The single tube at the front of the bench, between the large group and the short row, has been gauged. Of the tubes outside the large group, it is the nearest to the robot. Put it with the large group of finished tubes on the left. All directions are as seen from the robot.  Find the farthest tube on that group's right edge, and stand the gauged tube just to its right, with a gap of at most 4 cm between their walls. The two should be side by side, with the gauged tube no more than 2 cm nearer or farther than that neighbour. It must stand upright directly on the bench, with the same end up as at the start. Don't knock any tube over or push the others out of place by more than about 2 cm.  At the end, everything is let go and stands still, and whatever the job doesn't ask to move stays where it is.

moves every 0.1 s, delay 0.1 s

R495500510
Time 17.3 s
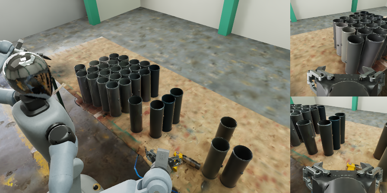C540 R521699385517558580597502478103e426689305 L321697580579557524528502404103e244687479

R491500520
R485500529501499499500e490492497
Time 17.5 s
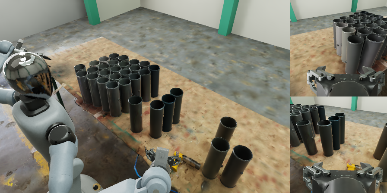C540 R520699388518558580597502477103e426689305 L321697580579557524528502404103e244687479

R482500532502499499500e488488497
R483503526
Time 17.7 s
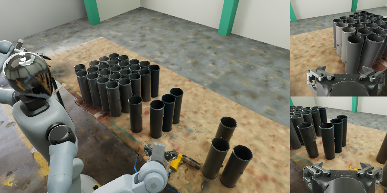C540 R517698394518556581597501477103e424688304 L321697580579557524528502404103e244687479

R484502528500498500500
R484501531e495490499
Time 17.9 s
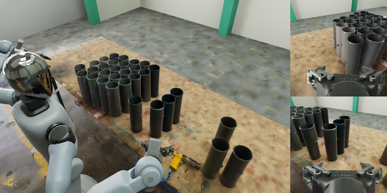C540 R514699399518556581597501478103e423687304 L321697580579557524528502404103e244687479

R482501534501499500500e494486498
R481503532501499500500
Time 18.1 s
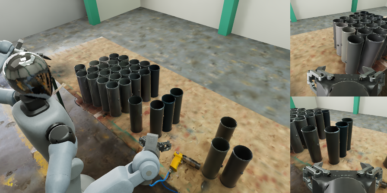C540 R512698406518555582598501478103e422685304 L321697580579557524528502404103e244687479

R481502533
R481501533501499499500e499490500
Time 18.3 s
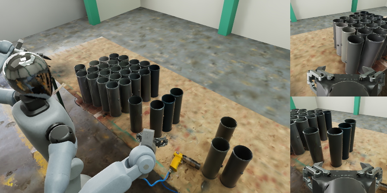C540 R508699412518554582598501478103e422684304 L321697580579557524528502404103e244687479

R480500535e500484500
R481503532500498500500
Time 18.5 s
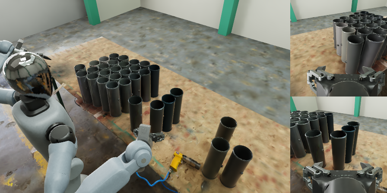C540 R505698419518553583598501478103e422683304 L321697580579557524528502404103e244687479

R481502533
R482501534501499499500e507488502
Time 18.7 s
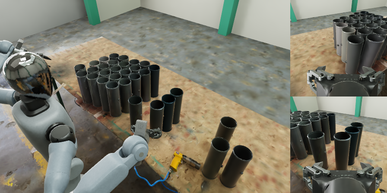C540 R502699425518552583598501479103e423681304 L321697580579557524528502404103e244687479

R481500534e506485502
R480503532500498500500
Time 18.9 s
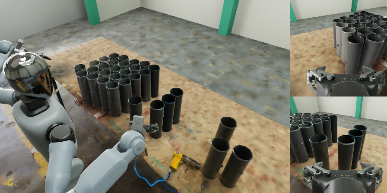C540 R499698432518551584598500479103e425679304 L321697580579557524528502404103e244687479

R480502534
R481501534501499499500
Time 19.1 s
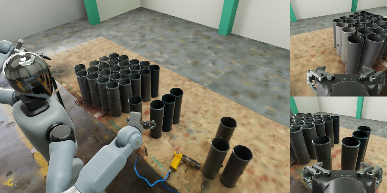C540 R495698439517551584598500479103e427678305 L321697580579557524528502404103e244687479

R481500533502498499500e517495505
R480500533e520495507
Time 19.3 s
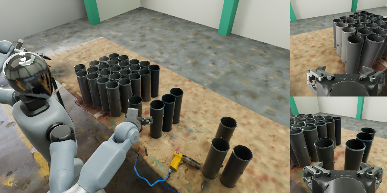C540 R492698446518550585598500480103e431678306 L321697580579557524528502404103e244687479

R482502533501499500500
R481501531
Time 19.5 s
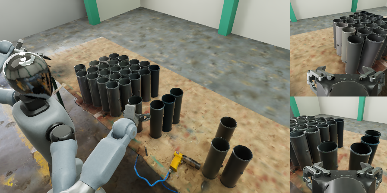C540 R489698452517549586598500480103e436677308 L321697580579557524528502404103e244687479

R486501520
R489501515500498499500
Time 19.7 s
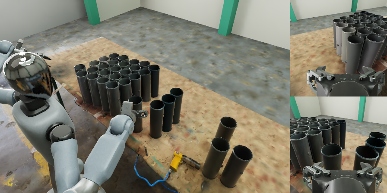C540 R486698458517548586598500480103e440678309 L321697580579557524528502404103e244687479

R492501515
R490501516
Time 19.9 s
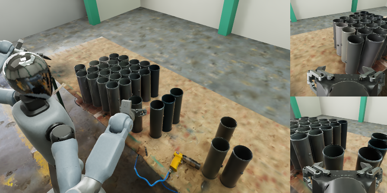C540 R485698460517548586598499481103e443678311 L321697580579557524528502404103e244687479

R492500513
R493501510
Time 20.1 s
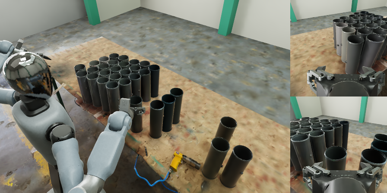C540 R483698463517548586598499481103e446679312 L321697580579557524528502404103e244687479

R494501508501500500500
R495501506
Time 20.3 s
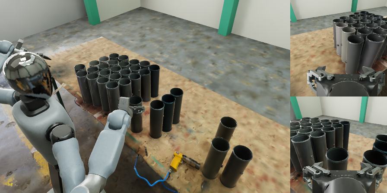C540 R482698465517547586598499481103e448679313 L321697580579557524528502404103e244687479

R495501506e507506504
R496501506e508506505
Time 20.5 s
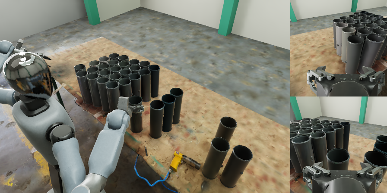C540 R481698466517547587598499481103e449679314 L321697580579557524528502404103e244687479

R496500506
R496501505
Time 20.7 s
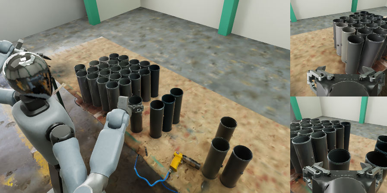C540 R481698468517547587598499481103e451680315 L321697580579557524528502404103e244687479

R497501504
R498500502
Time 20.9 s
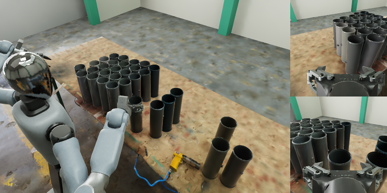C540 R480698468517547587598499481103e451680315 L321697580579557524528502404103e244687479

hold
hold
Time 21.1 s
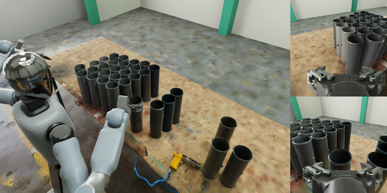C540 R480698469517547587598500481103e452680316 L321697580579557524528502404103e244687479

hold
R501509511
R503518522
R502523525
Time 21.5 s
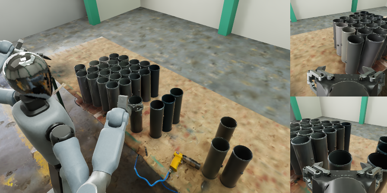C540 R481700472517546587598499481103e455681317 L321697580579557524528502404103e244687479

R504518522
R504514518
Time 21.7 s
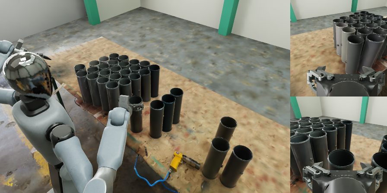C540 R481704477517547587598499481103e460681321 L321697580579557524528502404103e244687479

R504511514
R503509511
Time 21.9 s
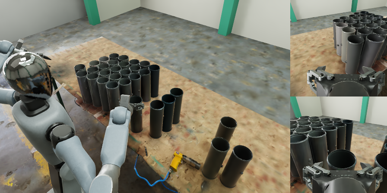C540 R482706480517547587598499482103e464682325 L321697580579557524528502404103e244687479

R503508509
R502507508
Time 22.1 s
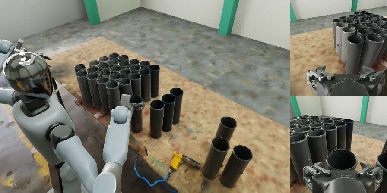C540 R482708482517547587598499482103e466682327 L321697580579557524528502404103e244687479

R502506506
R502504505
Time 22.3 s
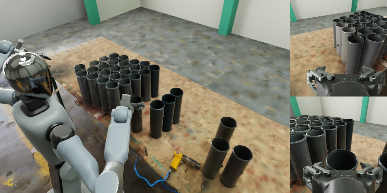C540 R482709484517547587598499482103e468682328 L321697580579557524528502404103e244687479

R502504505
R502504505
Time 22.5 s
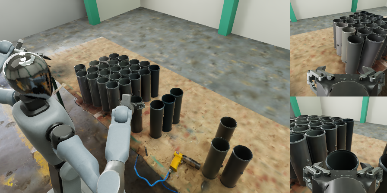C540 R483709485517547587598499481103e469683329 L321697580579557524528502404103e244687479

R502505504
R502504503
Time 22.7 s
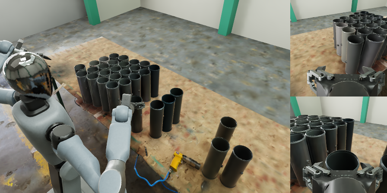C540 R483710486517547587598499482103e469683330 L321697580579557524528502404103e244687479

R501503502500500500460
R501502501500500500460
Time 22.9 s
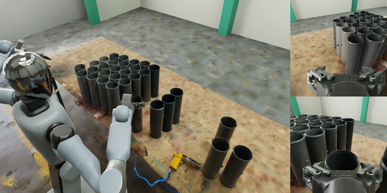C540 R483710486517547587598499482099e470683330 L321697580579557524528502404103e244687479

R501502500500500500460
R500502500500500500460
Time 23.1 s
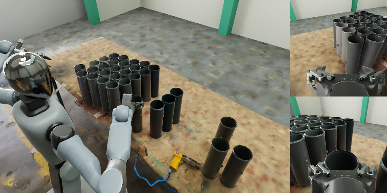C540 R483710487517547587598499481087e470683330 L321697580579557524528502404103e244687479

R500502500500500500460
R500502500500500500460
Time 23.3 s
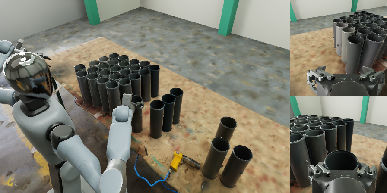C540 R483710487517546587598499481087e470683330 L321697580579557524528502404103e244687479

R500502500
R500502499
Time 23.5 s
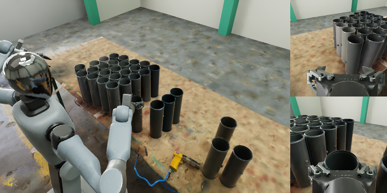C540 R483710487517546587598499481087e470683330 L321697580579557524528502404103e244687479

R500502499
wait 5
R500496500
R500490500
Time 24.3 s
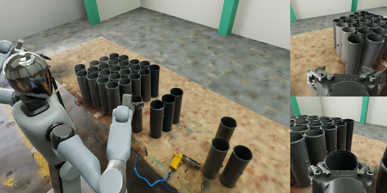C540 R483710487517546587598499481087e470683330 L321697580579557524528502404103e244687479

R500479500
R500468502
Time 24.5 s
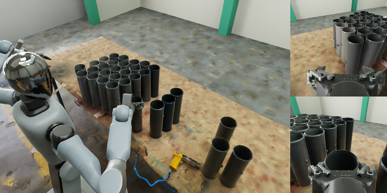C540 R483710486516549586598500481087e470683331 L321697580579557524528502404103e244687479

R506465511503499498490
R512468518504500498490
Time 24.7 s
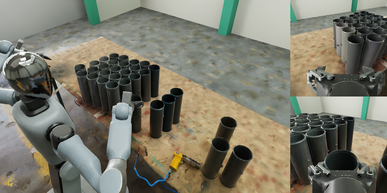C540 R483707486515550585598500482087e471683332 L321697580579557524528502404103e244687479

R518477526503500499490
R521481532503500498490
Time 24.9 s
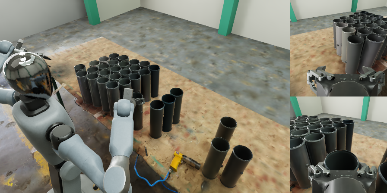C540 R485705489515550585598500482087e475684336 L321697580579557524528502404103e244687479

R518482525504500498490e514492520
R518484524504500499490e512489519
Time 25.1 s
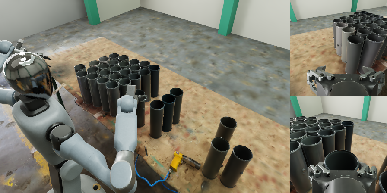C540 R488704495515550585599500483087e479684341 L321697580579557524528502404103e244687479

R521483530504500499490
R523482534504500499490
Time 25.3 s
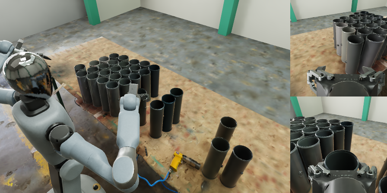C540 R491704499515550586599500483087e481682345 L321697580579557524528502404103e244687479

R523484533503500499490
R524484533503500499490
